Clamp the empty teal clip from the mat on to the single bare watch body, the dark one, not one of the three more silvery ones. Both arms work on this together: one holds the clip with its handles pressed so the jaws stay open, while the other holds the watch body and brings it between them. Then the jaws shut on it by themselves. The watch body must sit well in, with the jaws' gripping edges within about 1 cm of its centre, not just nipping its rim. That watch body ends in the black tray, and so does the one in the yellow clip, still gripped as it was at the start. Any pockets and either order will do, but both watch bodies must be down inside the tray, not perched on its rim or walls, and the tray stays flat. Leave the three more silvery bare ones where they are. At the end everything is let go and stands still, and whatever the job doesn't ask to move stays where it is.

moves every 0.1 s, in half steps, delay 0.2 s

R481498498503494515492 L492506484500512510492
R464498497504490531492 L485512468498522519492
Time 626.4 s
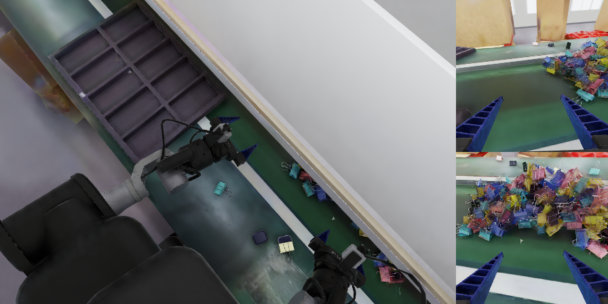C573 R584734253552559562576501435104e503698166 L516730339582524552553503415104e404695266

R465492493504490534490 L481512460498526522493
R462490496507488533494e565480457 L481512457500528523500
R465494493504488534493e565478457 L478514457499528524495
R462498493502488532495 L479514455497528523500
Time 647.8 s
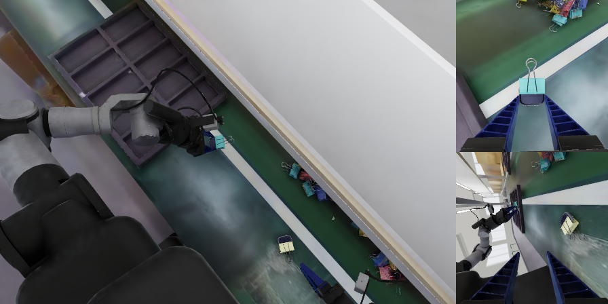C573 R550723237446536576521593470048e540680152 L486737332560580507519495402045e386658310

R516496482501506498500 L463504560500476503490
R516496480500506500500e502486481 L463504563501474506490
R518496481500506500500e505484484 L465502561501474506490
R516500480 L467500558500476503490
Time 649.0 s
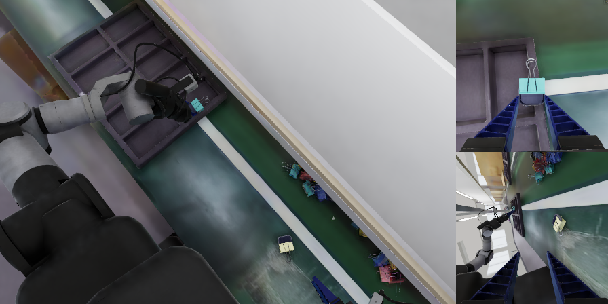C573 R557721230452536580518593469048e540677146 L468739363544584532560499420045e385658309

L494496518
L493498515500496500490
L493498515502494501490
L494498513
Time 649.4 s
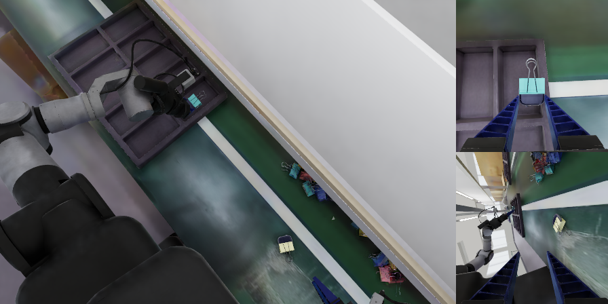C573 R557721230452536580519593469048e540676146 L466739365542584533564499423045e386658309

L494498513500496500490
L497496510
L501496506
Re505492497
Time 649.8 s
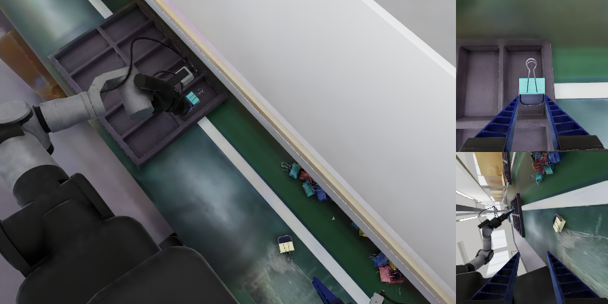C573 R557721230452536580519593469048e540676146 L465739368540585535566499425045e386659309

Re505492497
hold
hold
hold
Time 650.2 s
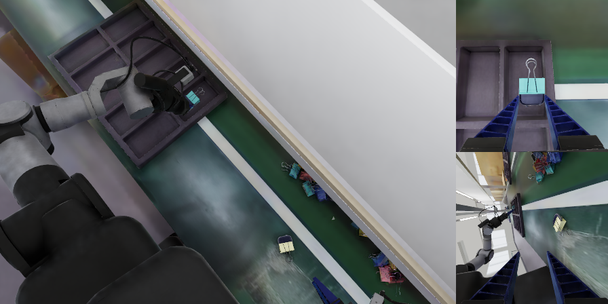C573 R557721229452536580519593469048e541676146 L465739368541584535566499425045e386659309

hold
hold
hold
hold
hold
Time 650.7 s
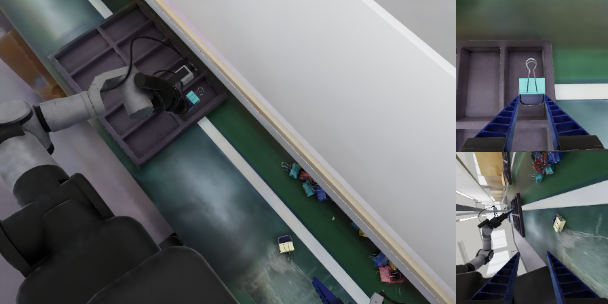C573 R557721230452536580519593469048e541676146 L465739368541584535566499425045e386659309

L491526508500498500490
L482550516500496500490
R501500498 L485560506
L494552501
L500540497
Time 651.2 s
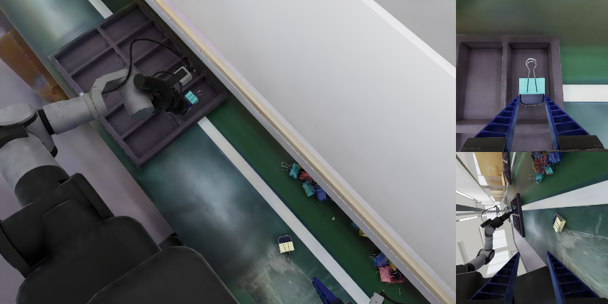C573 R557721229452536580519593469048e541675146 L463747370540584536568500426045e388662308

R501500498 L500530497
R502500497 L501514498500498500514
R502500497500502500500 L500504497500500500510
L501476496500500500508
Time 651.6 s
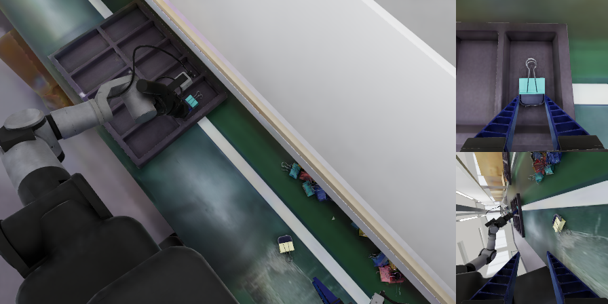C573 R557721229452536580519593469048e541675145 L463752371540584536568500427046e389665308

R501498498 L501452498
L510440487500512503500
R503500500 L515440474500522503500
L513454477502520501500
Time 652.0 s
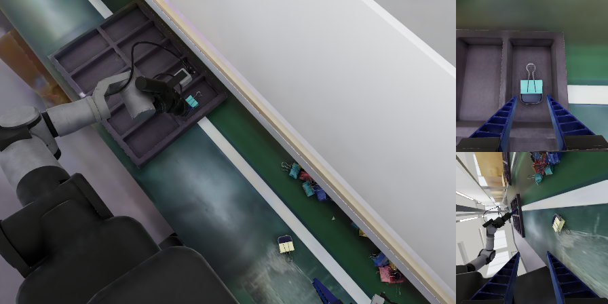C573 R557721229453536580518593469048e541675145 L463746370540584536567500426055e388662309

R501500498 L521482463500522503517
R501498498 L533498445501528506517
L535502446499524504509
R501500498 L536502447500526503500
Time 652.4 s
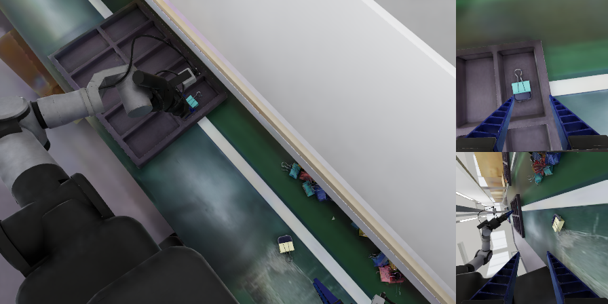C573 R558721229453536581518593469048e541675145 L467738364543585530555502416067e386656311

R501500498500502500500 L540506443500530503500
R501500498 L534506448500526503500
R502500497 L535504449500524503500
L540504440500528503500
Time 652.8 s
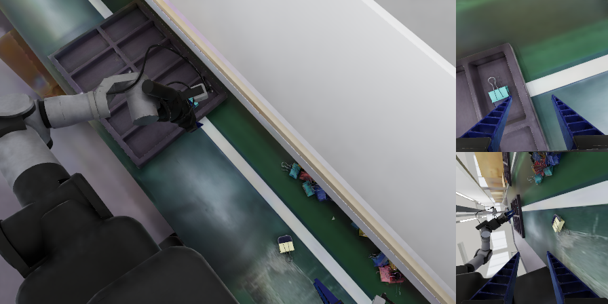C573 R558721228454536581518593469048e541675145 L475738353546586522537504407071e388656313

L538504446500526503500
L536504447500526503500
R501498498 L540504443500530503500
R502498497 L536504447500526503500
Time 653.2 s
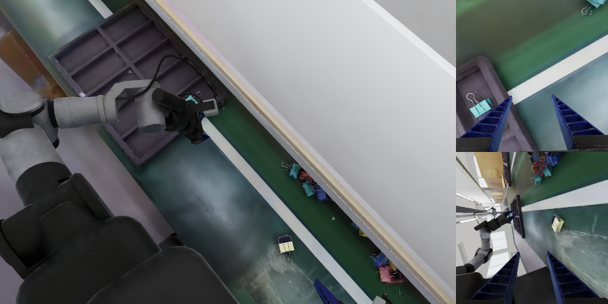C573 R558721228454536581518593468048e541675145 L483739342548587513517505402071e392658315

L536504447500524503500
L540504440500528503500
R501500498500502500500 L535502446499526502500
L535502449500526503500
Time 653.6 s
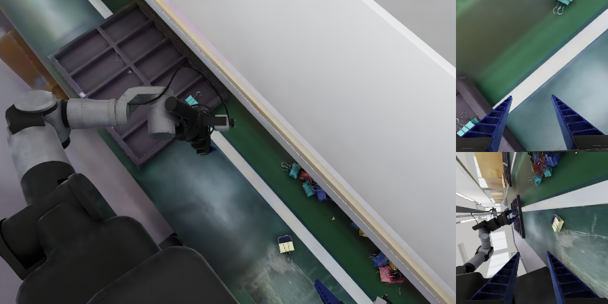C573 R558721228454536581518593468048e541675144 L490739333547588506500506400071e397660316

R501502498 L540504443502528504500
R503500500 L536504447500526503500
R504500498 L535504446500526503500
L537504443499528504500
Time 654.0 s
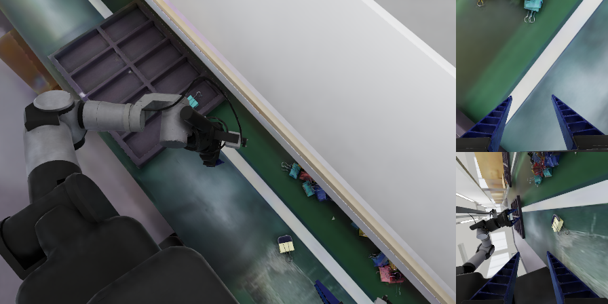C573 R558721228454536581518593468048e540675144 L498740322546589497481507402071e404664318

L535504449499526502500
R501498498500502500500 L536504452500526503500
L536506442501528506500
L535502449500524503500
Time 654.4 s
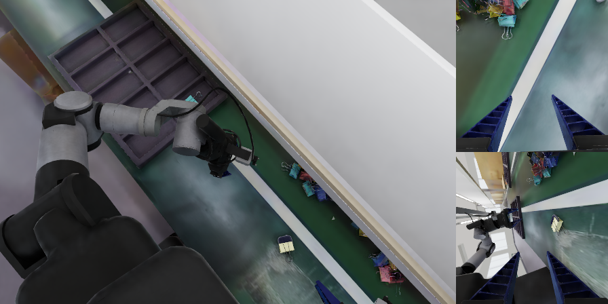C573 R559721227455536581518593468048e540675144 L505740312542590489462506408071e413667320

R501500498 L534504450500526503500
R502500497 L537504443500530503500
L534502448500524503500
L531504451500524503500
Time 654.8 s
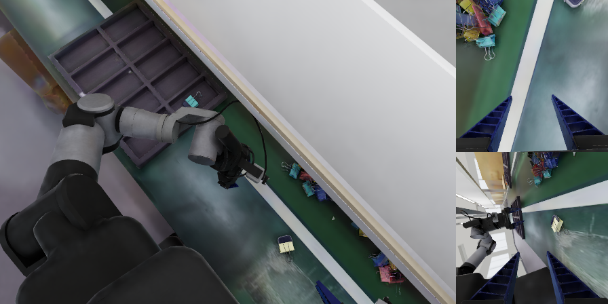C573 R559721227455536582518593468048e540675144 L513741301537591482445506417071e424671320

R502500497 L536506444502530504500
R502500497500502500500 L534504450500526503500
L534504450500524503500
R501500498 L535506446502528504500
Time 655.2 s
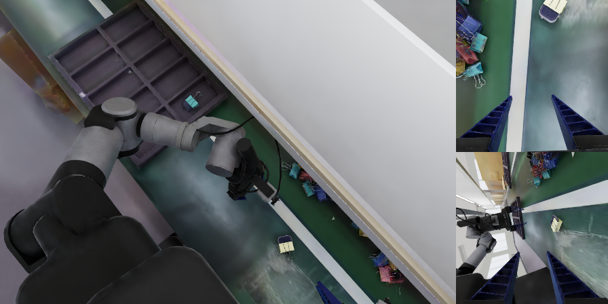C573 R559721227455536582517593468048e540675144 L520741290531592476430505429071e436673318

L532502449500526503500
R502500497 L533504452502524504500
R502500497500502500500 L536506444502528504500
L532504449500524503500
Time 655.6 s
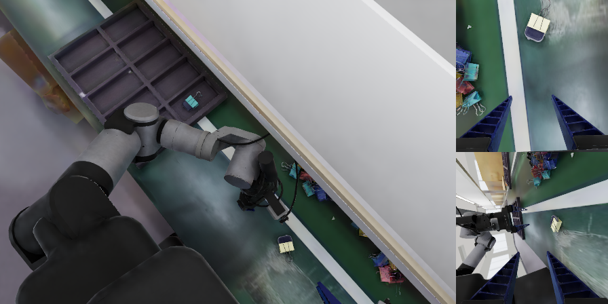C573 R560721227456536582517593468048e540675143 L528742280524593471418504443071e449673315

R501500498 L532504454502524504500
R502498497 L533504452501528506500
L532504454500524503500
L516506480502512501500
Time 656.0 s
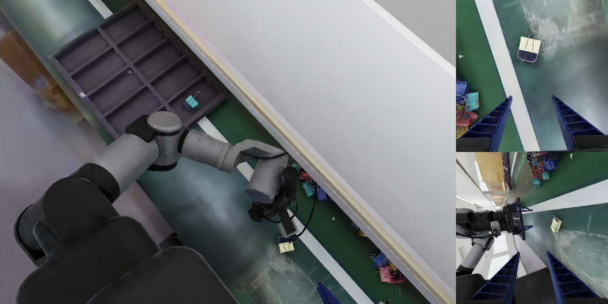C573 R560720226456536582517593468048e540674143 L536742267515593467407502463071e463672308

L512504479500510503500
L514504476500510503500
L517502472502512501500
L512504481502510501500
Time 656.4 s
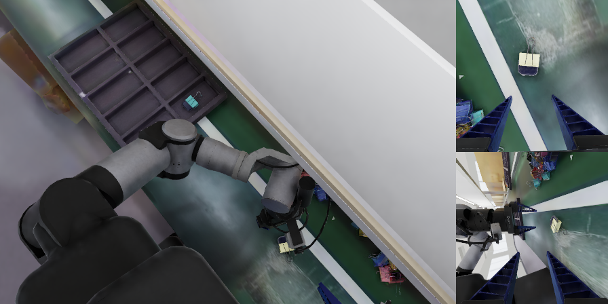C573 R560720226457536582517593468048e540674143 L540743262511594466404501471071e470670303

L508502483500508503500e524478496
L506502487e520476500
L508502493503506500500
L506504489
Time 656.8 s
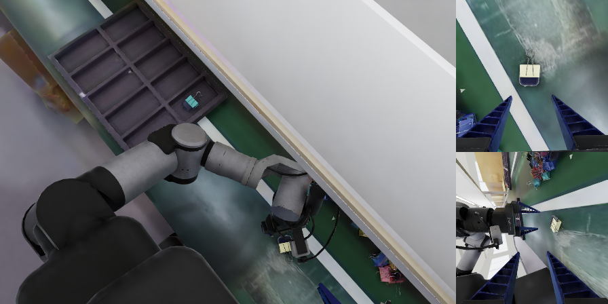C573 R560720226457536582517593468048e540674143 L542743259508594466403500476071e475668301

L506502487500506500500
L504502488
L503502492e513484500
L500502497e508484503
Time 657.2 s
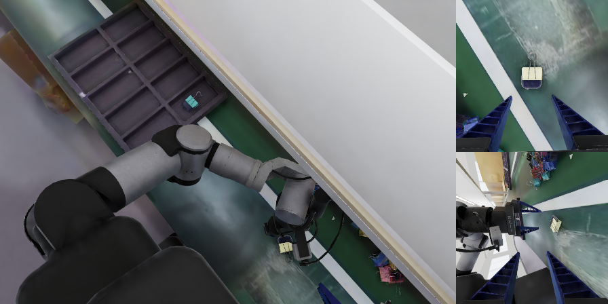C573 R560720226457536582517593468048e540674143 L543743257507594466402500479071e477666299

L499504504
hold
hold
hold
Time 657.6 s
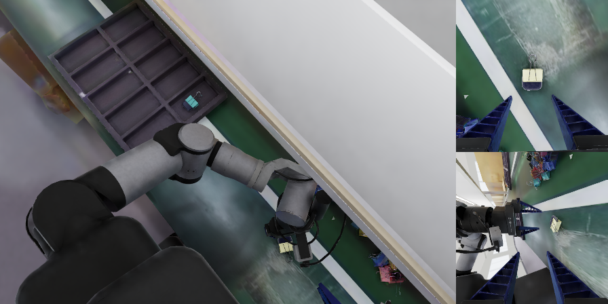C573 R560720226457536582517593468048e540674143 L544743257507594466402500480071e479665299

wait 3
L502524491
L505546484
L500548484
L500538490
L499528492499502502492e511494489
L499522494499502502492e512488494
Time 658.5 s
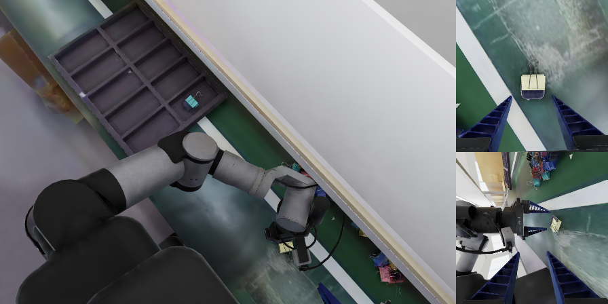C573 R560720226457536582517593468048e540674143 L545751253507594466402501480071e480667295

L503510505503500500460
L499502502503500500460
L500498500500500500460
L502498501500500500460
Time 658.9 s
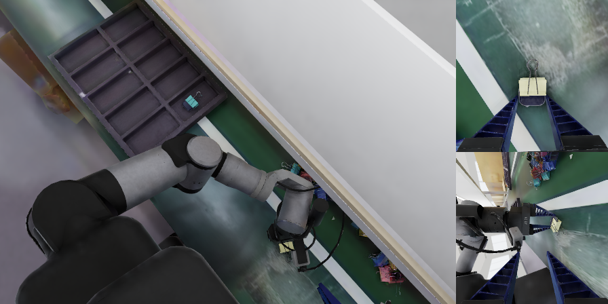C573 R560720226457536582517593468048e540674143 L545754253506594466402500480047e481666294

L502498501500500500460
L503498500500500500460
L496482499
L487466497
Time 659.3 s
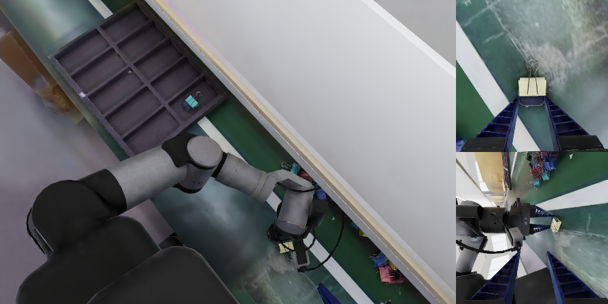C573 R560720226457536582517593468048e540674143 L544754253506594466402500481045e481666294

L482448496
L477438494
L487460494
L497488498
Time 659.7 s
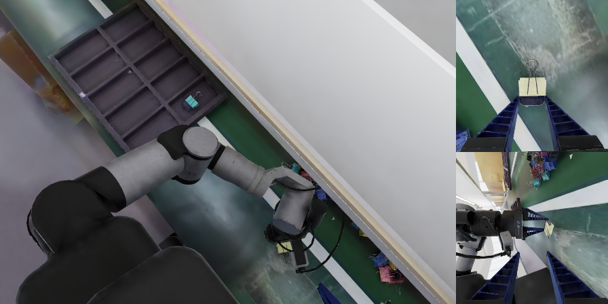C573 R560720226457536582517593468048e540674143 L541745253506594467402499480045e479664299

hold
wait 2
L483500525500488500490
L466498550500478500490
L467500542500482500490
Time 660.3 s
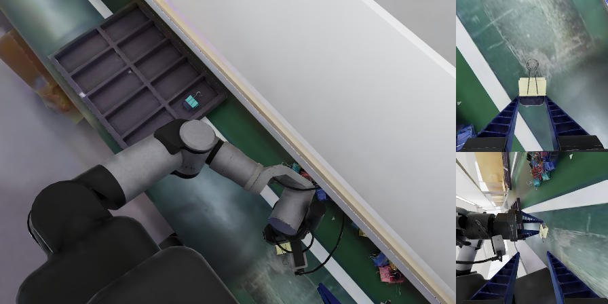C573 R560720226457536582517593468048e540674143 L540743253507594467402500479045e478662302

L467498538498482499490
L463496547498478499490
L458498556500476500490
L460498550498476499490
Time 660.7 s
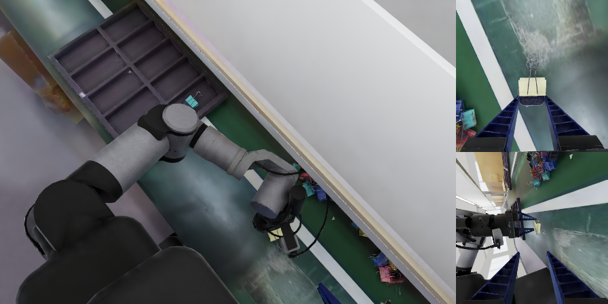C573 R560720226457536582517593468048e540674143 L532743266513594469408500461045e466662313

L459498552498476499490
L459498552499476502490
L459498552499476502490
L459498555500476500490
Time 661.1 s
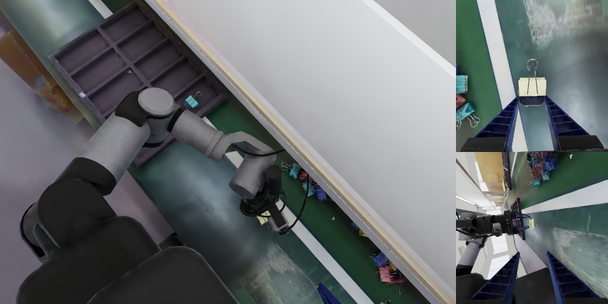C573 R560720226457536582517593468048e540674143 L525742276518594471415500447045e455661320

L461498553500476500490e434500519
L461498553498474499490e435498515
L458498553498474499490
L459498555500476500490
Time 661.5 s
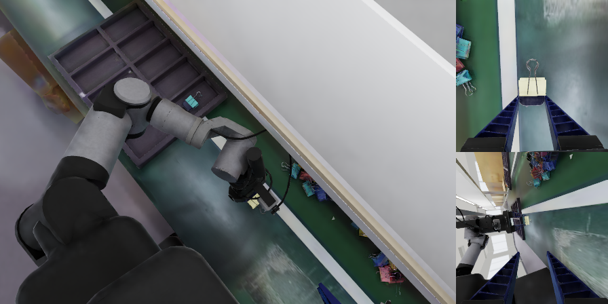C573 R560720226457536582517593468048e540674143 L517742288523594475427500432045e442660325

L461498553500476500490
L458498556500474500490
L459498555500474500490
L459498555500476500490
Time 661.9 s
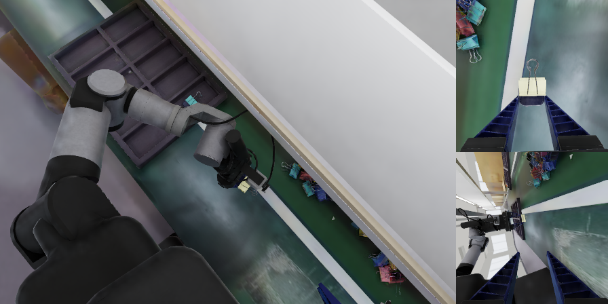C573 R560720226457536582517593468048e540674143 L508741300528594480441500419045e430656328

L459500555497476500490
L459500555499474502490
L460500557500474500490
L458498556500474500490e454482494
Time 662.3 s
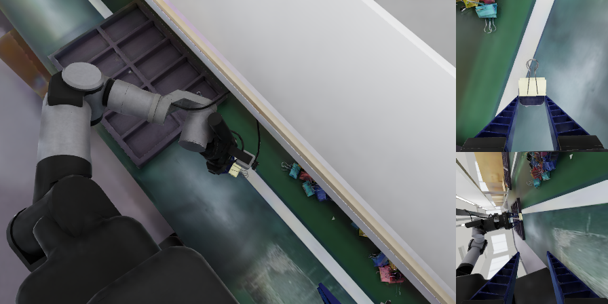C573 R560720226457536582517593468048e540674143 L500741312531594485457500410045e419651329

L457500558500474500490
L458500556500474500490
L457498558500474500490
L460498557500474500490
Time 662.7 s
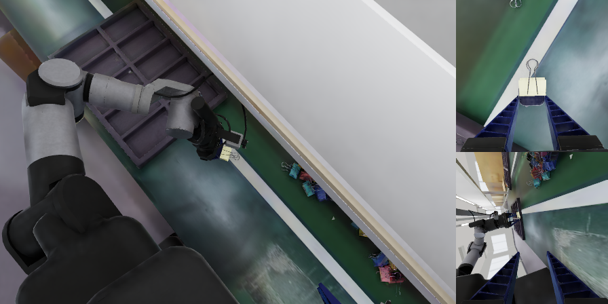C573 R560720226457536582517593468048e540674143 L492740324533594491474500403045e411646328

L459500559500474500490
L459500559500474500490
L457500561499474502490
L459498559499474502490
